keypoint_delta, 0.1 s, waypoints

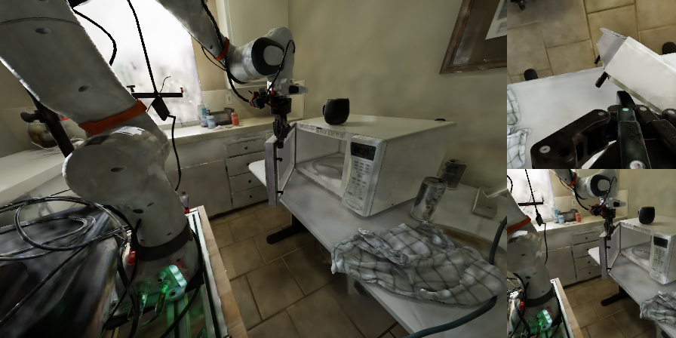R 86 183 599, -4 100 -4, -18 3 98, 0. Camera 468, -4 41 91, 100 9 0

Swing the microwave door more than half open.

R396500536507501508509499508
